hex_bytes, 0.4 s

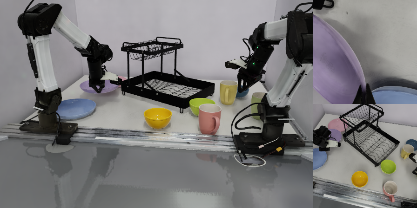R 346 356 1023, -23 93 29, -71 4 -71, 37. L -274 428 1206, -5 90 44, 11 44 -89, 4. Camera 498, 0 38 92, 100 0 0

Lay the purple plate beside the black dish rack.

8008008008008008009F77BB81E7998117E27E2FFF
